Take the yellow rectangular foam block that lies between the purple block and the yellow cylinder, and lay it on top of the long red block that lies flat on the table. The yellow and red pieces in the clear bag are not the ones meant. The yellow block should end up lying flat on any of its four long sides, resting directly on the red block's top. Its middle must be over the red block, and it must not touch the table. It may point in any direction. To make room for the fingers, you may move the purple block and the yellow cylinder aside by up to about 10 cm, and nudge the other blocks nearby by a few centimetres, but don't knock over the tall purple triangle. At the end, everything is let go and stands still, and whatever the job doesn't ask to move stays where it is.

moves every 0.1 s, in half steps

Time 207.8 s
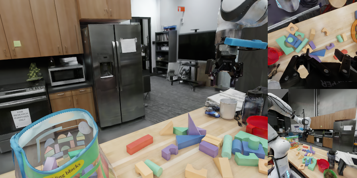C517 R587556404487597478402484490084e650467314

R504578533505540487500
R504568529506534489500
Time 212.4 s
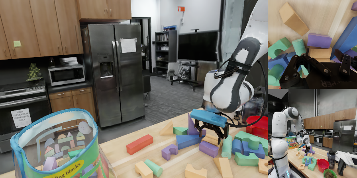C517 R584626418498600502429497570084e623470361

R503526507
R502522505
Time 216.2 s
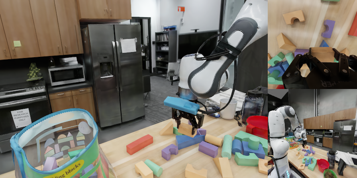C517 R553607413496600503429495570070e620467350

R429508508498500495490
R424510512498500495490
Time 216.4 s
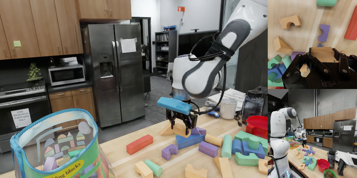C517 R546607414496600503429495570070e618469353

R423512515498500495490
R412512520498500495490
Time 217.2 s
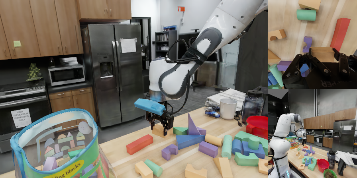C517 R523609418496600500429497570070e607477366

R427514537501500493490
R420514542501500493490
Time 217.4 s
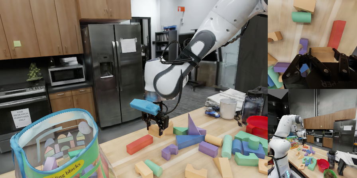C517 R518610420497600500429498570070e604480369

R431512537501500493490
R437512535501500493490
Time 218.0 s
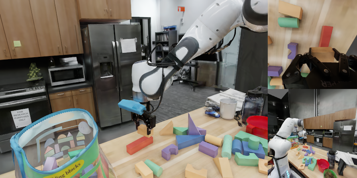C517 R505612425497600498429499570070e596488375

R473502523504500494490
R479502521504500494490
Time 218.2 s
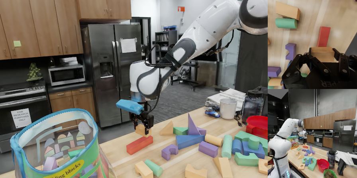C517 R503612427497600498429499570070e595490376

R481502517504500494490
R483500516504500494490
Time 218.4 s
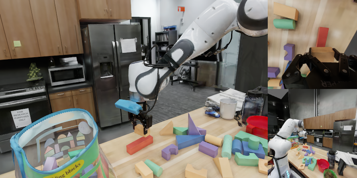C517 R501613427497600498429499570070e594491376

R483500516504500494490
R487500515506500493490
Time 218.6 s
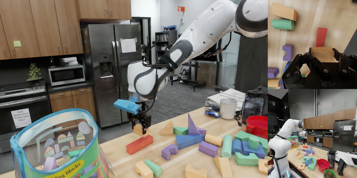C517 R500613428497600498429499570070e593492377

R492500512505500491490
R497498508505500491490
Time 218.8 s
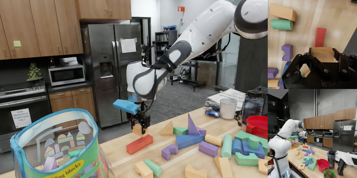C517 R499613428497600498429499570070e593493377

R501498506504500494490
R501496508504500494490
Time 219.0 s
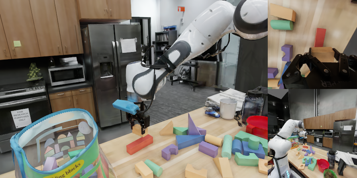C517 R499613428498600498429500570070e593493377

R503496507504500494490
R502496505504500494490
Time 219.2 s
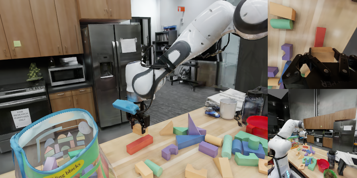C517 R500613429499600499429500570070e592493377

hold
hold
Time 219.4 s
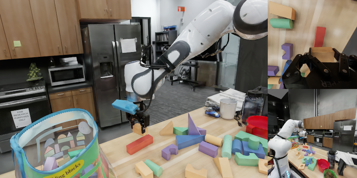C517 R499612429500600500429500570070e592493376

hold
hold
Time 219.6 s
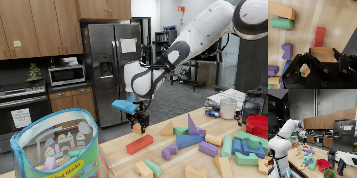C517 R499612429500600500429500570070e592493376

hold
hold
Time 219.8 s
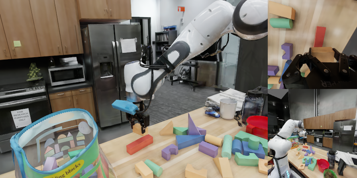C517 R500613429501600500429500571070e591493376

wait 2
R496514491
R493526485
R492534482
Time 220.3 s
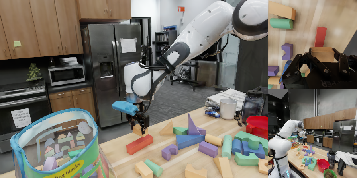C517 R500614428501600499429501570070e591494377

R492530486
R491528491
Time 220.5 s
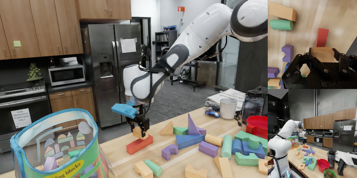C517 R499617427502600499429502570070e590495377

R492524497
R494522501
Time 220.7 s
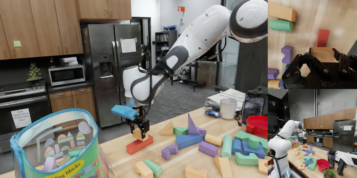C517 R499618426502600499429502570070e590495377

R492522501
R491522500
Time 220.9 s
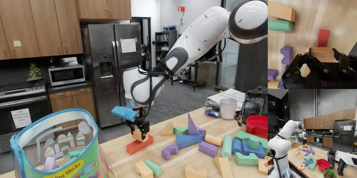C517 R499620426502600499429502570070e589496377

R491522500
R491518500
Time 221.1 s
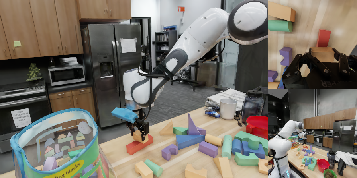C517 R499621426502600499429502570070e589497378

R492512501
R492506501
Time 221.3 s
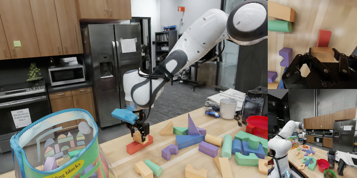C517 R499622426502600499429503570070e588497378

R493502503
R493500503
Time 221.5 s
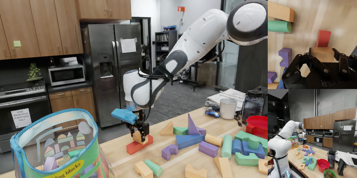C517 R499622426502600499429502570070e588497378

R496502502
hold
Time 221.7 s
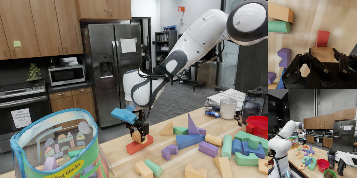C517 R498622426501600500429501570070e588497378

hold
hold
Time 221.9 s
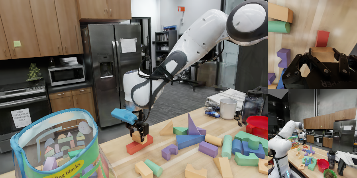C517 R498622426500600500429500570070e588497378

R503500497
R503500497
R503498497
R504498498
R504498498
R504498498
R502498499
R502496499
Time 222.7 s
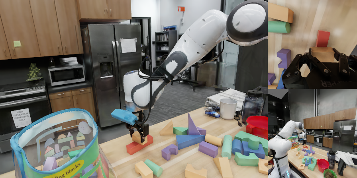C517 R498623426500600500429500570070e588497378

R502496499
R502496499500500500519
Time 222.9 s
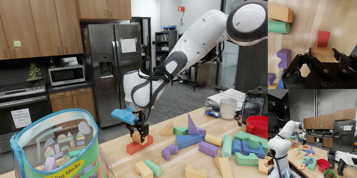C517 R498623426500600500429500570070e588497378

R502496499500500500519
R502496499500500500519
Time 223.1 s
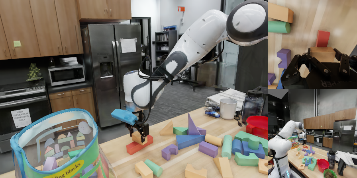C517 R498623426500600500429500570081e588497378

R502496499500500500512
R502496499
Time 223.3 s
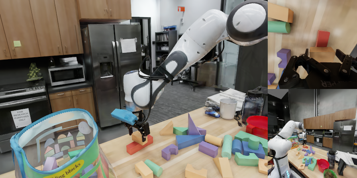C517 R498622426500600500429500570089e588497378

hold
hold
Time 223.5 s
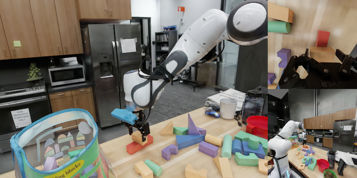C517 R498622426500600500429500570089e588497377

hold
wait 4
R504472498
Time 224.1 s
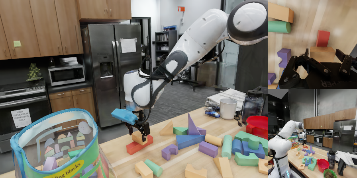C517 R498622426500600500429500570089e588497377

R508444494
R516400491
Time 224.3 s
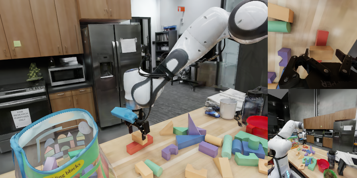C517 R498619427500600501429499570089e589495376

R523366483
R521390479
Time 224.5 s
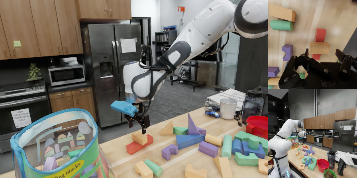C517 R499610427500600503429498571089e592491374

R516430477494500501500
R513474479494498501500
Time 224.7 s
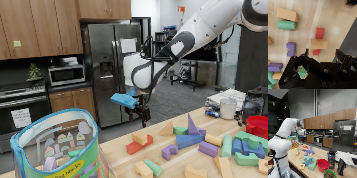C517 R500603426500600504430497571089e594487371

R510502483491498500500
R505512487491498500500
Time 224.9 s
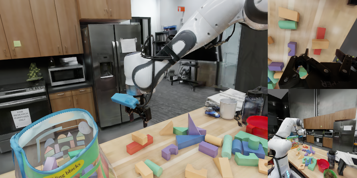C517 R501603426501600503430498571089e595486371

R500508489491498500500
R497504493492498501500
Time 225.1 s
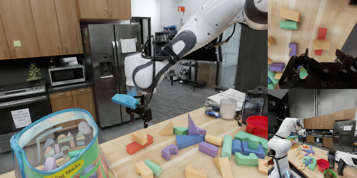C517 R501603425501600502430499571089e595486371

R496502495494498501500
R496502500
